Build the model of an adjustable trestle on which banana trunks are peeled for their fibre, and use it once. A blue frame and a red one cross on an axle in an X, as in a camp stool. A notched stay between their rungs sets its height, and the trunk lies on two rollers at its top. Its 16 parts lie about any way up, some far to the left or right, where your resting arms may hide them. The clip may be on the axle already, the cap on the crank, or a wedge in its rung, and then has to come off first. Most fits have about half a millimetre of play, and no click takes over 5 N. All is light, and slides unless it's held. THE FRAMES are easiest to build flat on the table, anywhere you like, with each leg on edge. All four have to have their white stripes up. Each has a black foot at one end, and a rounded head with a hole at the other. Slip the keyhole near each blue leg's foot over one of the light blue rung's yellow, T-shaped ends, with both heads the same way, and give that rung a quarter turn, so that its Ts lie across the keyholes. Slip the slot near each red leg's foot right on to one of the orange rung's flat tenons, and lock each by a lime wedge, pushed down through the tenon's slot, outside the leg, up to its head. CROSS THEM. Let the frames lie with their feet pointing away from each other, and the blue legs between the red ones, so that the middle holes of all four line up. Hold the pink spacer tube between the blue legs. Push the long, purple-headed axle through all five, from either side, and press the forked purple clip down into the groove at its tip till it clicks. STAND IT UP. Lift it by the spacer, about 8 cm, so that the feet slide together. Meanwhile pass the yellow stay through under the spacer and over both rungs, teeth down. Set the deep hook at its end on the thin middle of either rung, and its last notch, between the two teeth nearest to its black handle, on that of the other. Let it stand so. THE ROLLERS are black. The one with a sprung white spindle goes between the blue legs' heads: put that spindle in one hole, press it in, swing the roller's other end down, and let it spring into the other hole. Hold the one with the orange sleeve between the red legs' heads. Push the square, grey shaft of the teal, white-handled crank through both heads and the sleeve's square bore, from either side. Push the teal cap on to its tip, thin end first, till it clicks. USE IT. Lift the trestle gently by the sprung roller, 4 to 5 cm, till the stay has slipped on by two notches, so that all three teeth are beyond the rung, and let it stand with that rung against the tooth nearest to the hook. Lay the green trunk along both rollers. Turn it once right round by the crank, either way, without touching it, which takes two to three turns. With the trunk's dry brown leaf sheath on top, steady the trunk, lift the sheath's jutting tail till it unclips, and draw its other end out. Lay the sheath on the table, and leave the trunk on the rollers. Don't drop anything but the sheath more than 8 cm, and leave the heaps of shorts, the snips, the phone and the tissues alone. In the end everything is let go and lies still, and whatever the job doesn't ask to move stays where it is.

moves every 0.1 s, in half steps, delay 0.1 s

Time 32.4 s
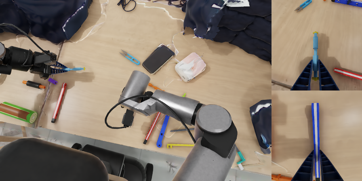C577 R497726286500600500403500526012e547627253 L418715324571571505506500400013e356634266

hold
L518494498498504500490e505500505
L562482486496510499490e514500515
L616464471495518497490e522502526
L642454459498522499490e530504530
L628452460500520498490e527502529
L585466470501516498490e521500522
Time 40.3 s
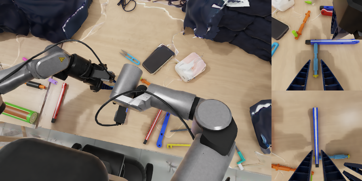C577 R491715287499600499403499525019e547621255 L475715305568571482475500403024e380645278

R600514452479502497500e554480469
R631516428473506498500e571472453
R640508412470510503500e579466441
R630500404471512507500e575464433
R609494411476512510500e563464434
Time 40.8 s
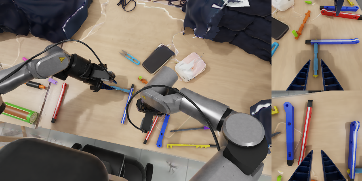C577 R520716269495597475404502528019e560615245 L475715305568571482475500403024e380645278

R580492428481512508500e547472444
R549494454491510504500e528482463
R520500479497506503500e510492483
R504502493
hold
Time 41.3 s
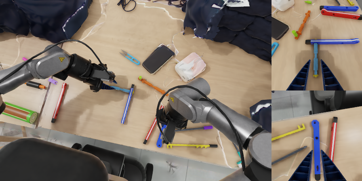C577 R531714258488594468406500533019e569610236 L475715305568571482475500403024e380645278

hold
hold
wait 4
R500514500500500500517
R500524500500500500517
R497532497500498500509
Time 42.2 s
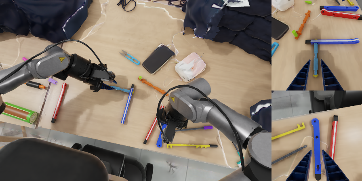C577 R531717259489594468406500534034e568611236 L475715305568571482475500403024e380645278

R497532497
R499526496
R499526496
R497528497
R497532497
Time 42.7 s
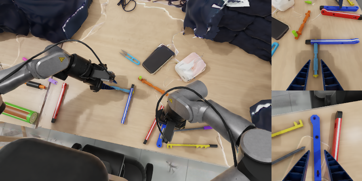C577 R531724259489594469406500533035e567615237 L475715305568571482475500403024e380645278

R499522496
R499510496498500500465
R499504496498500500465
R497502497498500500479
R497502497500500500483
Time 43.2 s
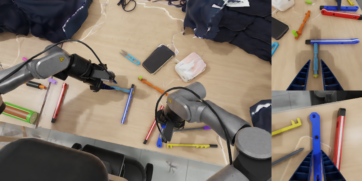C577 R531726259489594468406500533018e566617238 L475715305568571482475500403024e380645278

R497502497500500500483
R497502497500500500483
R497456497
R499412496
R500388508
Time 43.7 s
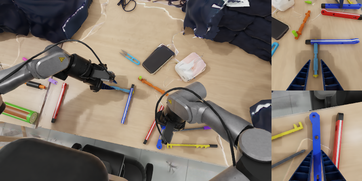C577 R531721258489594467406500534018e567614237 L475715305568571482475500403024e380645278

R500388508
R500434508
R499478506
hold
hold
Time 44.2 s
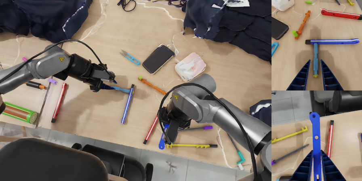C577 R531704259489594468406500534018e570603233 L475715305568571482475500403024e380645278

hold
R500486500 L500496500498496500505
R500476502 L500494500496492501505
R499470504 L500492500496492499500
R499470502 L500492500496492499500
R499470502 L500490500494490499500
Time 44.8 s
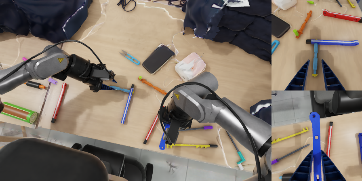C577 R531699258489594468406500534018e571601232 L475714305569571484481496402028e379645277

R499470502e498472500 L502488501496490499500
R499468502e496470501 L500488502496492499500
R502478501 L500492500
R502480500 L502492500496494499500
R501476498 L502490500496492499500
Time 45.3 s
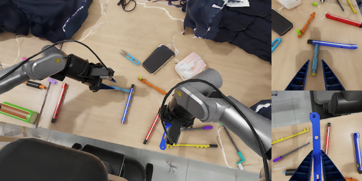C577 R531693259489594468406500534018e571596231 L474712305570570485487493401028e377644277

R500470502 L500488502496492499500
R499470502 L500490502495490497500
R499470502e496474499 L502488501495490497500
R499470502e496474499 L500490500496492499500
R503470503 L500488502496492499500
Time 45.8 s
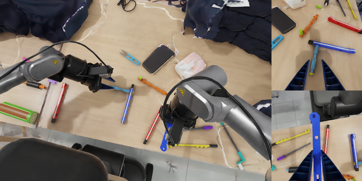C577 R531685259489594468406500534018e571592230 L474710305572569488496487401028e375644276

R502480500 L500492500498494499500
R500480502 L502492501497494497500
R498474500 L502490501495492497500
R499468502 L500488502495490497500
R499470502 L500488500495492497500
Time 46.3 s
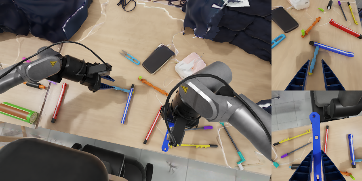C577 R531678258489594468406500534018e571588228 L474708305574567490503483401028e373643275

R499470502 L500490500495492497500
R500470502e493476497 L502488501495492497500
R500470502e493474497 L500490502495492497500
R502480501 L502492501498494499500
R500492500 L500484500493484496500
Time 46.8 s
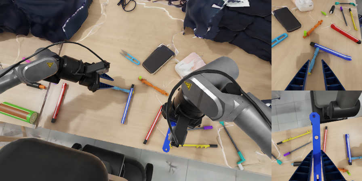C577 R531672259489594469406500534018e570584227 L473706305575565493509479403028e370643273

L498472500486472491500
L494470501483470488500
L496470501485470487500
L496470501487468487500
L498470499489472486500
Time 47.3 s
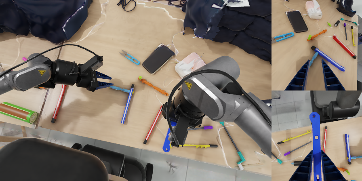C577 R531671259489594468406500534018e570584227 L473699306582557506532463413028e363642268

L498482499493484489500
L498482500496484491500
L499478502493478489500
L500478498495482489500
L500482498495484489500
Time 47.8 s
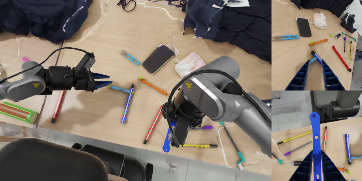C577 R531671259489594468406500534018e570584227 L472694306585550518544454423028e358641263

L498482500495484489500
L498482500495484489500
L500484500498486490500
L501484498498488492500
L505482497498488490500
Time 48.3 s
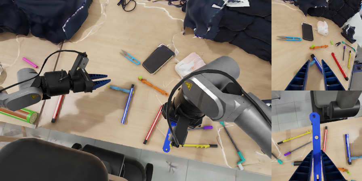C577 R531671259489594468406500534018e570584227 L470691307585544528550448431028e355644256

L506484499498490490500
L505484497498490490500
L506482499500490490500
L505486497498490492500
L506486499498490492500
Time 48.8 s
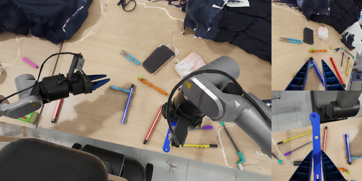C577 R531671259489594468406500534018e570584227 L470689307584540536553444437028e356649248

L506484499500490490500
L504484499500490490500
L504484501498490490500
L504484501498490490500
L504484501500490490500
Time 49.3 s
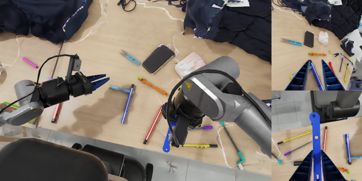C577 R531671259489594468406500534018e570584227 L470686307583535543555440442028e358654241

L504486499501492494500
L504490499
L504492501
L504492501
L504492501
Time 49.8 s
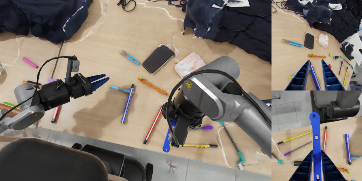C577 R531671259489594468406500534018e570584227 L470686307582533546556439443028e359657236

L504494501
L502496501
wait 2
R499502504e499502504
R495508513502506500490e498508509
R488516529506514499490e499518513
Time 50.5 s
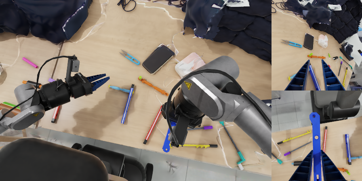C577 R531672259489594469406500535018e570585228 L470685307583533546555439444028e359657236

R481526543510518498490e500528516
R474532555512524499490e501538520
R465536563513532503490e501548520
R459540569514538507490e500556518
R452542575513544511490e500564516
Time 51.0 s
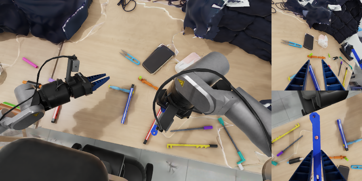C577 R525679273484597481417497555018e570593232 L470685307583532546555439443028e359657236

R449542580512550516490e501574512
R451540581511556520490e501580504
R457538580510562524490e501584494
R467534579508566527490e499586486
R480532574505570530490e497588478
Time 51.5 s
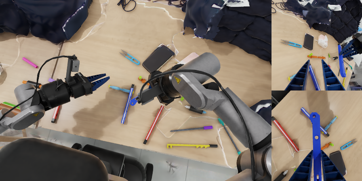C577 R512689296463593509463477590018e569614232 L470685307583532546555439443028e359657236

R498532570501572533490e495586470
R517532564499572531490e494580464
R535534553497572530490e492574459
R545534543495568530490e490568455
R554534531494562526490e490558455
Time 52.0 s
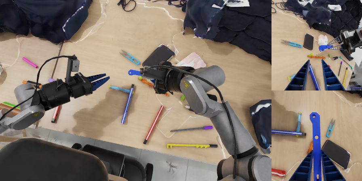C577 R517696313454581536532477592018e568632225 L470685307583532546555439443028e359657236

R558532521495554522490e490548457
R554530512496546517490e491538463
R545524506497534513490e493526471
R527516502498520509490e496514482
R515506501500508502490e498506492
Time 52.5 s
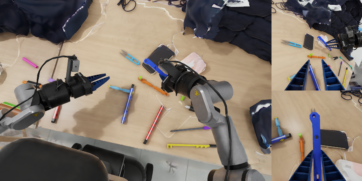C577 R528702316458576549564487575018e566642217 L470685307583532546555439443028e359657236

R506502501
hold
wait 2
R473508498501502506490e492514494
R403520490507504523490e470548476
R323518473512510544490e441584450
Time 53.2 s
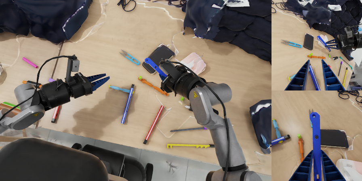C577 R524703316456574551566488574018e563645214 L470685307583532546555439444028e359657236

R286488461516518562490e417600425
R300442462520522569490e406592413
R358418473518526561490e411568418
R425434485511520540490e437540443
R473470492504508518490e473514473
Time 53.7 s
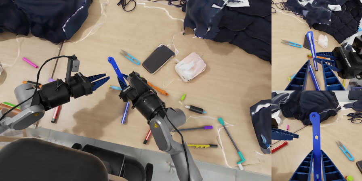C577 R481692310439536570578514561018e546664199 L470685307583532546555439444028e359657236

R498496499
hold
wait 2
L507502503
L512504507
L514506509
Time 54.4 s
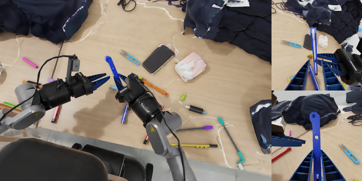C577 R479690309439533572579517559018e543666196 L471685308583532546555439444028e361658237

L514508507
L512506506498500500500
L511506504
L510504506
L509506504
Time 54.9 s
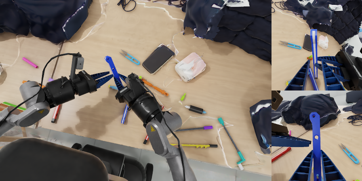C577 R479690309439533572579517559018e543666196 L474686310582533546556438444028e364660239

L507506503
L508504500
L509504502
L509504502
L509506502
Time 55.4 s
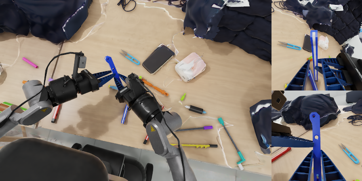C577 R479690309439533572579517559018e543666196 L476687311582533546556438445028e366661240

L509504502
L509504502
L509504502
L509506502
L508506500
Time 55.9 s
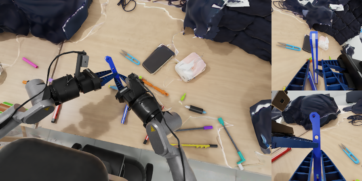C577 R479690309439533572579517559018e543666196 L478688312582533546556438445028e367662241

L504504499500500500471
L501502498500500500471
L501502498500502500486
L501502498500502500489
L501500496500502500489
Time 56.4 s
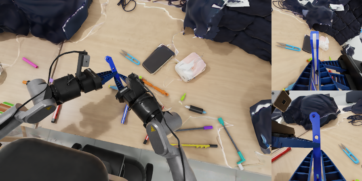C577 R479690309439533572579517559018e543666196 L479688313583532546555438445012e368663241

L499500496500500500489
hold
hold
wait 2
R500498500502500500516
R500498500502500500516
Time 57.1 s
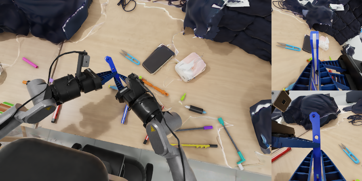C577 R479690309439533572579517559020e543666196 L478688312583532546555438444012e368663241

R500498500500500500513
hold
hold
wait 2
R505498495
R510496489
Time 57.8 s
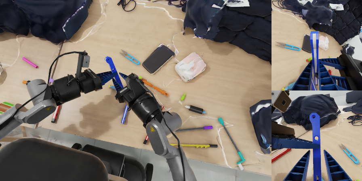C577 R479690309438532572578517560033e543666196 L478688312583532546555438444012e368663241

R512496489
R512496491
R510498491
R508498492
R508498492
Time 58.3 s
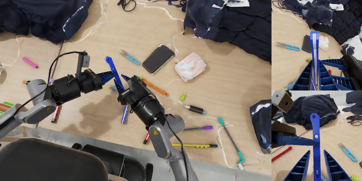C577 R481689307439533572579517560033e545665193 L478688312583532546555438444012e368663241

R508498492
R508498492
R506496492
R507496494
R507498494
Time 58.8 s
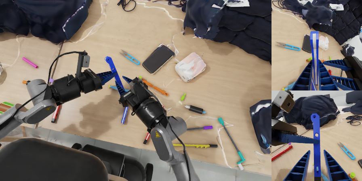C577 R483688305438532572579517560033e546664191 L478688312583532546555438444012e368663241

R508498492
R508498492
R509498494
R507498494
R505498495
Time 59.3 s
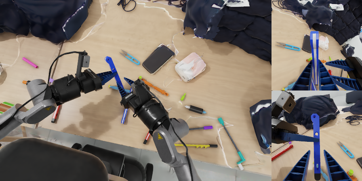C577 R484687303439533572579517560033e547663190 L478688312583532546555438444012e368663241

hold
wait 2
L502500500502502501490e499498504
L504500501507506504490e499496513
L509498502517510510490e497492523
L510496506526514516490e495486532
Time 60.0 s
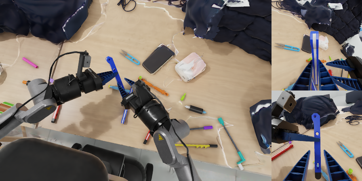C577 R484687303439533572579517560033e548662189 L480688312583532545555442440012e368662243

L512496507534520521490e495482542
L512496509538524524490e495476548
L513496513546526528490e494472555
L510494518552528531490e493466559
L507492523557530534490e494458563
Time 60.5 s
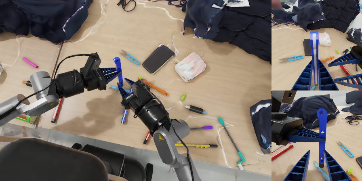C577 R484687303439533572579517559033e548662189 L483686315585535540547483414012e367656255

L501492531560532535490e494452563
L498488537564532538490e496448563
L492486545567532540490e496442561
L486480553569532541490e497436558
L478476563569530541490e496430554
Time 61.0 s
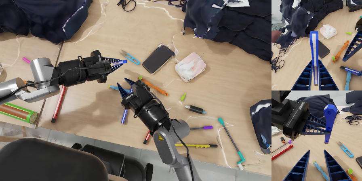C577 R484687303439533572579517559033e548662189 L484683323583541537519542411012e367645268

L475468567572530543490e497428548
L470462573572528543490e497426542
L466454576570526543490e496426536
L460450577568524544490e496426528
L456442578565520540490e495426522
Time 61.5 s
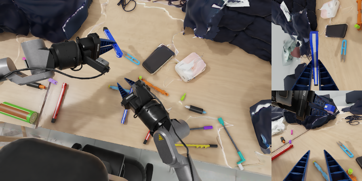C577 R484687303439533572579517559033e548662189 L477673342576547545469587462012e366626280

L454438576560518539490e493430516
L455436572556516538490e494436510
L456434568551512535490e495440505
L455434562547510532490e494446501
L459438555540508530490e493452497
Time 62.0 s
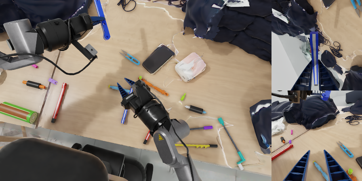C577 R484687303439533572579517559033e548662189 L467657358569546557439578511012e365611283

L461446546535506525490e493460497
L467454536527504518490e493468496
L473466527520502514490e495476495
L481478517512500509490e497484497
L488488509505500505490e497492497
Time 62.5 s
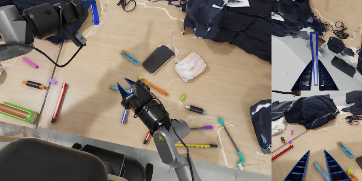C577 R484687303439533572579517559033e548662189 L461648366564543563429564529012e364604282

L491494506
L491494506
L493496506
L493496504
L493496504
L493498504
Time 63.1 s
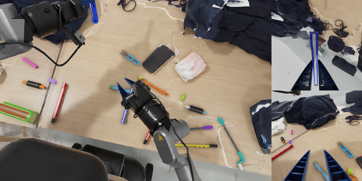C577 R484687303439533572579517559033e548662189 L460647366564543563428564529012e364604282

hold
hold
L503516493497498503490e502506501
L516560474488500509490e515514511
L541616437475504514490e532526521
L555664399467506524490e548538530
